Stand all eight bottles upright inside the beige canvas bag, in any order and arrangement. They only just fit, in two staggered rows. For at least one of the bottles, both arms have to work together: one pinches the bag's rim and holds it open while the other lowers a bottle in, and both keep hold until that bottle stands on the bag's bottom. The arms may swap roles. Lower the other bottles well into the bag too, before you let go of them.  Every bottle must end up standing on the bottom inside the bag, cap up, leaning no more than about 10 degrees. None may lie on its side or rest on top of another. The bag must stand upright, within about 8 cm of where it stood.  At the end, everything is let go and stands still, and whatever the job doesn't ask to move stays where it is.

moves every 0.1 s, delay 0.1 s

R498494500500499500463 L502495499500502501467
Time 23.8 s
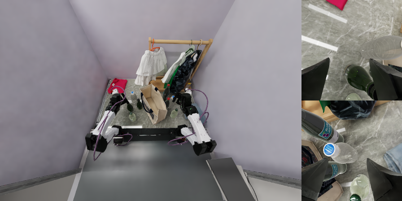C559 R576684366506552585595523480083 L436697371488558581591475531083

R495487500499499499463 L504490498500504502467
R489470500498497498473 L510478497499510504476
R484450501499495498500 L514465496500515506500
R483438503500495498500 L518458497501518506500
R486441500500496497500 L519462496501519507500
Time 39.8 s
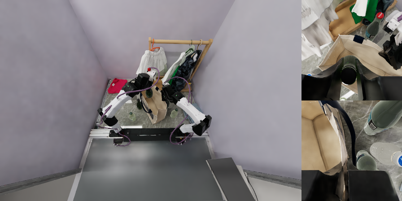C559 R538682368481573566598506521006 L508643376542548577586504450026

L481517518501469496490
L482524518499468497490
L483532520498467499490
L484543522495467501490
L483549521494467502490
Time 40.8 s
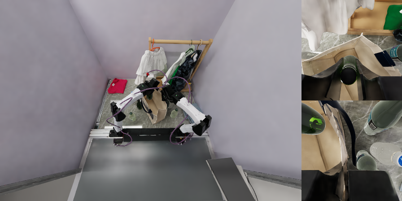C559 R538682368481573566598506521006 L505669390495556583600498508026

L463537503500471506490
L463538500501475508490
L463540498502478510490
L466533497501483512490
L467528500503486513490
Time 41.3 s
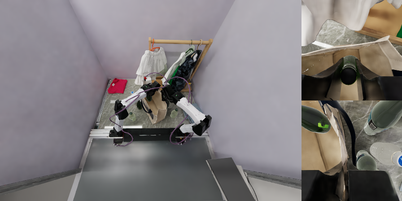C559 R538682368481573566598506521006 L501684392477559578595495531026

L468521503505488513490
L469515503506489513490
L467512502506490514490
L467506502507491514490
L468505502507492514490
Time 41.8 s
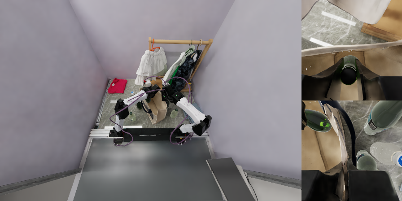C559 R538682368481573566598506521006 L499693394471556577593497536026

L468503500505493514490
L469498499505494513490
L470498497504494513490
L470498495502494513490
L470501493501494513490
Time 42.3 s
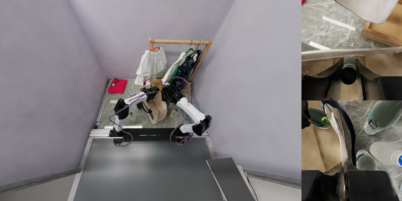C559 R538682368482573566598506521006 L498696396470551580593496537026

L471504492500494513490
L470505491499494513490
L471505491498494513490
L471505490497494513490
L471505490497494512490
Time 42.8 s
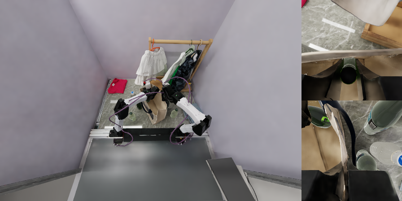C559 R538682368482573566598506521006 L497696397469549581593496538026

L471505490497494512490
L471505490497494512490
L472505490497494512490
L474505490496495513490
L478506490495497512490
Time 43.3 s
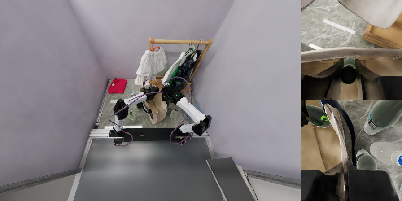C559 R538682368481573566598506521006 L496696397467548581591495540026

L480506490495498512490
L483506490495499511490
L486506491494499509490
L490506493494500507490
L493505494495501506490
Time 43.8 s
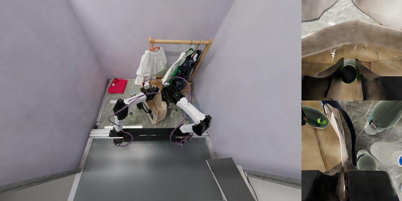C559 R537682368481573565598507521006 L492696396462545580590500543026

L496505496495501504490
L498505496496501503490
L499504497496502502490
L501504498497502501490
L502504499497502501490
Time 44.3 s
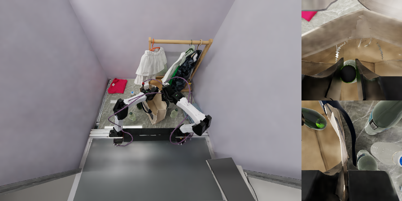C559 R537682368481573565597507521006 L490696395459545579590503544026

L502504499497502500490
L502504499498502500490
L502504499
L502504499
L502504499
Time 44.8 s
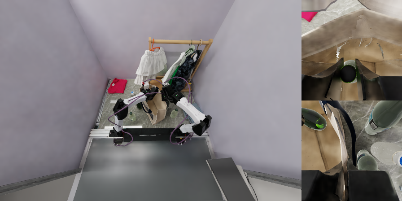C559 R537682368481573565597507521006 L490696395459545579590505543026

L503504499
L502504499
L502503499
L502503499499500499518
L502504500499500499518
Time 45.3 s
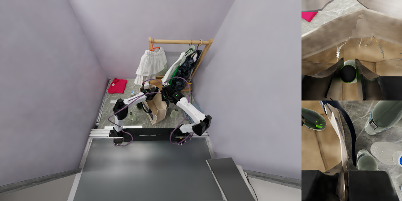C559 R537682368481573565597507521006 L490696395460546579590506542026

L502503500499500499518
L504500503502499497500
L504499504504498496500
L504498504504498496500
L504498504504498497500
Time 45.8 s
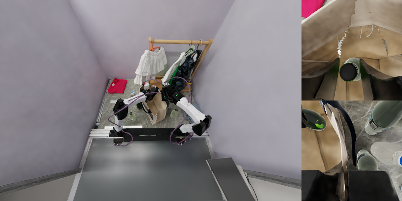C559 R537682368481573565597507521006 L489698393460548578591510541043

L504498504503498497500
L503498504503499497500
L503491504503499498500
L503484503
L504470502502502499500
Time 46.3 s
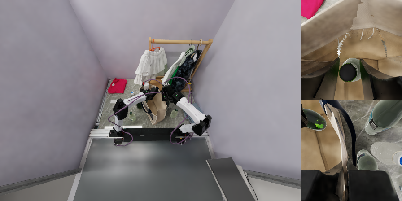C559 R537682368481573565597507521006 L489697394460548578591508542043

L505456500502504498500
L504459499502504499500
R500499500 L503454495501507500500
R499499499 L504449491500509500500
R498499499501500499495 L505440489501511499500
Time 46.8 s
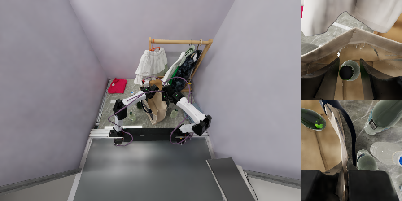C559 R537682368481573565598506521006 L491689395462547580591506540043

R497498499501501498535 L506432487501514497507
R496498498502501497535 L506431485501517497507
R495498498501501497530 L505441485500516498506
R491502495500499497500 L503450484499520499500
R490504494499499497500 L503458483498523499500
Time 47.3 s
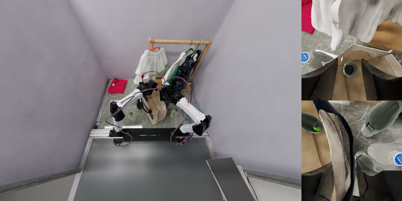C559 R538680369485570569598501519040 L492671394472546584595502530050

R490501493497498497500 L502468482497528499500
R490496493496498498500 L502474481497531498500
R494484494496498498510 L502482484497533498500
R497477493495497498510 L505484486498534497500
R506475495495493498508 L509486486499536497500
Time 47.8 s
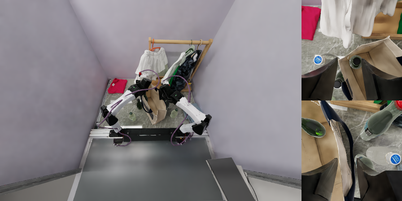C559 R536673369487566574598499519045 L488663388494551586600504505050

R514477497495490498500 L510486484499537497500
R523491499496485498500 L511485483500537497500
R526500500496481499500 L511484482500537496500
R521509498497478501500 L511484481501538496500
R514516497498476502500 L511485480501538497500
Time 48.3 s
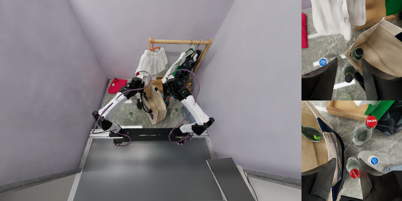C559 R546660373484562577597497522049 L484662383520556580596503473050

R506524499498476502500 L511486479501539497500
R502526502499475503500 L511485477501539497500
R501524504500476504500 L509488474501539498500
R502521504501476506500 L508489470500539499500
R502518504502476507500 L508492469500539499500
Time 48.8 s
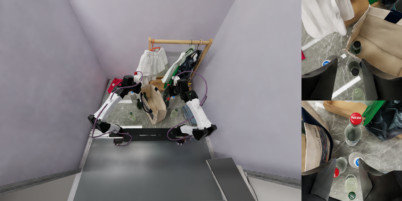C559 R557664375474561575593495535049 L481661380545558568583501444050

R501517503502475507500 L507493468501538498500
R499519502501476507500 L508504472502533497500
R497521501501476508500 L510514475503528496500
R491524498500479507500 L512525478503522496500
R487524496499481507500 L514525485505517495500
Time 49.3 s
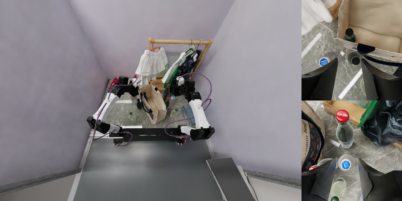C559 R565668378463556574588495547049 L478668373560563549564498424050

R483522495499484507500 L515517494507513494500
R484518494499486507500 L515507498509511493500
R485516494498488506500 L515497500510510493500
R486515494498490506500 L514494500510509493500
R486515494497490506500 L514492499509508493500
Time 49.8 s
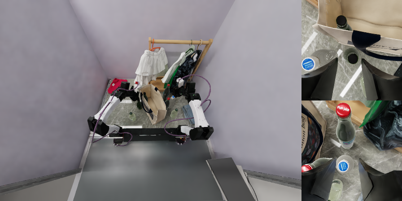C559 R565672379457555572584495554049 L478681371562565544560497420050

R486517493497491506500 L513493498508508493500
R487517492496491506500 L513493498507508493500
R487517492496492506500 L513493498507508494500
R487516492496492506500 L513493498506508494500
R487515492496492506500 L513492497506508494500
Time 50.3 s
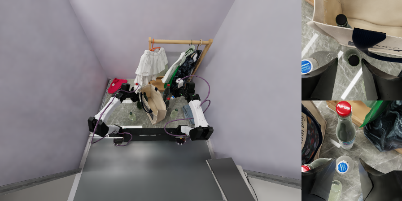C559 R565674379457554572584495554049 L478684371563564545559498420050

R487514492496492506500 L512490497506508494500
R487514492496492506500 L512489496506508494500
R487513492496492506500 L512487496506508494500
R487513492496492506500 L512486496506508494500
R487513492496492506500 L512486496506508494500
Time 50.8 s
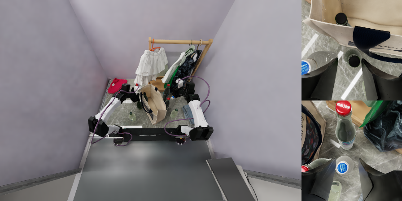C559 R565675380457554572584494554049 L478686371563563545559498420050

R487513491495492506500 L512486496506508494500
R487511492496492506500 L511487496505507495500
R489505494497493505500 L509491497503506496500
R491503495498495504500 L506496498501504498500
R494501497499496503500 L503500499
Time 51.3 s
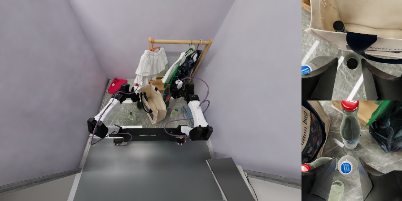C559 R563677378451554569581499558049 L480682371568558545555500416050

R496502498
R498502499
hold
R501502501
hold
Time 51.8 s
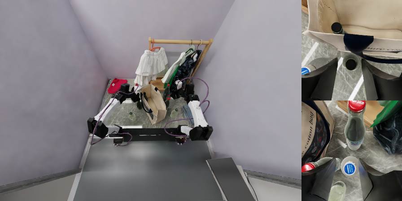C559 R562678377448553567579501561049 L481682370569557544553499416050

hold
hold
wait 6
L500502500
L500505500
L501514500
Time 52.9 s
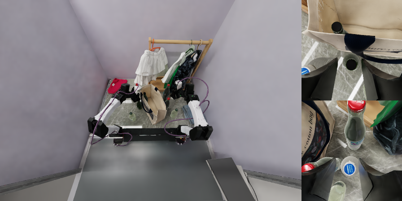C559 R562678377448553567579502561049 L481683371569558544554499416050

L502523500
L503522500
L504521500
L505515502
L506517502
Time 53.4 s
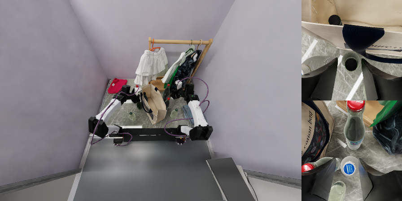C559 R562678377448554567580501561049 L481689370568559543554499416050

L505514501
L505512501
L505511501
L505513500
L504512500
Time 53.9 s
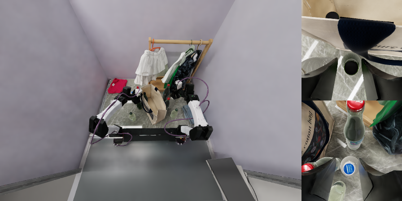C559 R562678377448554567580501561049 L481693371568559544554500416050

L504511500
L504511500
L504509499
L504508499
L503506499
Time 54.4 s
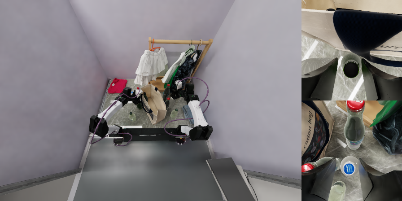C559 R562678377448554567580501561049 L482696371568558544554500416050

L503505499
L502505498
L502505498
L502505498
L502502499
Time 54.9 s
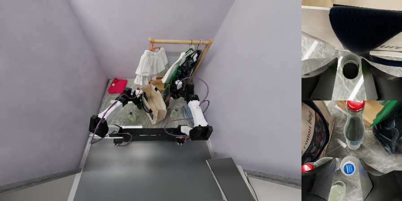C559 R562678377448554567580501561049 L482697371569558544554500416050

hold
hold
hold
hold
hold
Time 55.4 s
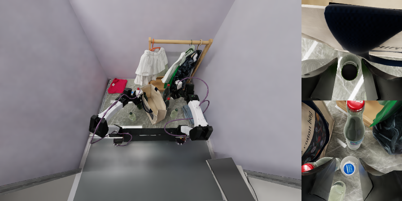C559 R562678377448554567580501561049 L482697371569558544554499416050

L500500500500500500460
L500500500500500500460
L500500500500500500460
L499500500500500500475
L499500500500500500475
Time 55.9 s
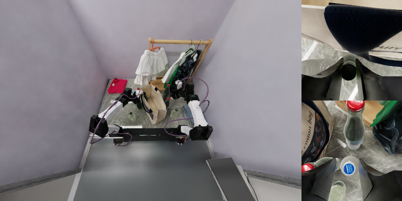C559 R562678377448554567580501561049 L483697371569558544554499416026

L499500500500500500475
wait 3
L500500500
L499494500
L499489500
L498474499501497499490
L497459498501495499490
L494438497502490498490
L492418497505486495490
L497420500510489493490
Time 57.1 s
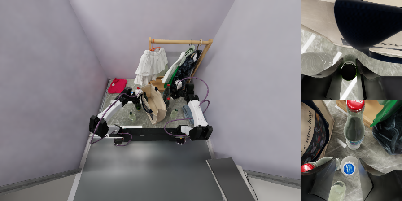C559 R562678377448554567580501561049 L480695369564564543559496419026

L498407501514488491490
L500425502513492492490
L498418501512489492490
L496408499513488491490
L497417499513490492490
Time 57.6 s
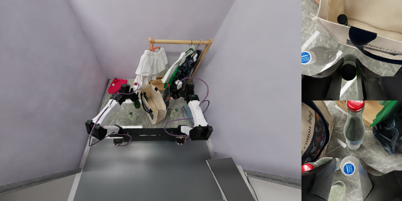C559 R562678377448554567580501561049 L478679368558563552569497428026

L499429500514494491490
L498427499514493492490
L495418495513491492490
L496419497514493492490
L497407499517492490490
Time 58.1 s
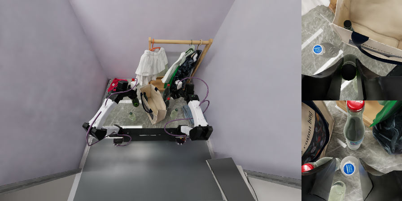C559 R562678377448554567580501561049 L476662366553561559575498434026

L495409498515490491490
L495426497512492493490
L495419496513491492490
L500424495513491492490
L506421495513491492490
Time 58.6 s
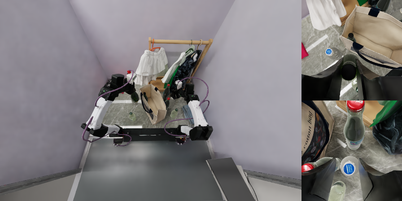C559 R562678377448554567580501561049 L475641365550555567581499441026

L522431498515494491490
L532446500514496491490
L529461501512496491490
L532467505511496491490
L531465508513496490490
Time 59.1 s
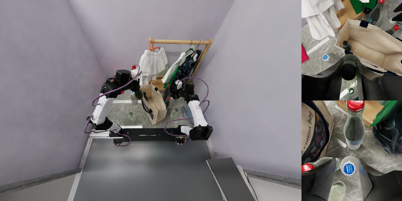C559 R562678377448553567580501561049 L486631363550553569580501441026

L531459509515496488490
L528455508516497486490
L524452509516497484490
L520448510517497483490
L518446510518497483490
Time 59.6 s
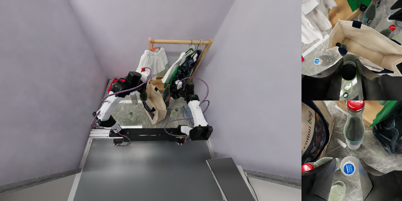C559 R562678377448553567580501561049 L497636363548556567579504439026

L517445509517497483490
L516445509517497483490
L514446509516497482490
L511448508516497483490
L511448507516497483490
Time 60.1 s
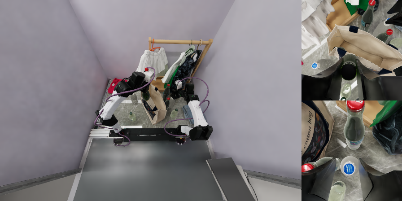C559 R562678377448553567580501561049 L502636364549555568579505439026

L514448508516497483490
L513448508515498482490
L512448509515498482490
L509447508515498481490
L507446506515498482490
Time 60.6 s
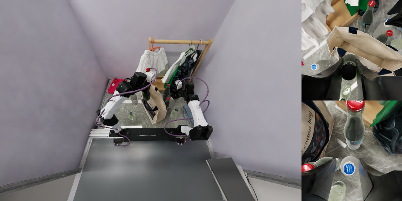C559 R562678377448553567580501561049 L504636364548554569579506439026

L507446506515498482490
L507446506515498482490
L507449506514498482490
L506456507512498484490
L505465507510498487490
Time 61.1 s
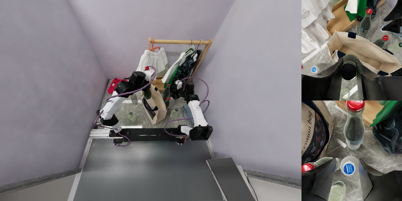C559 R562678377448553567580501561049 L505630365551548571580504440026

L502474505508499491490
L500482503506499494490
L499488501504500496490
L498492499
L498497498
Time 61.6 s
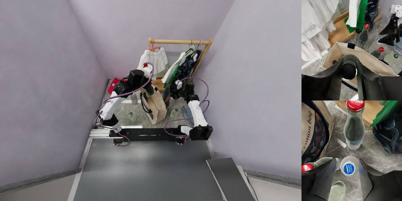C559 R562678377448553567580501561049 L506623367554537575581501442026

L499501499
L500505500
L502508502498500503490
L503509502498500503490
L502508502498500503490
L502508502498500502490
R500503500 L503511503498500503490
R500506500 L504515503497500503490
R500515501 L506526507496499504490
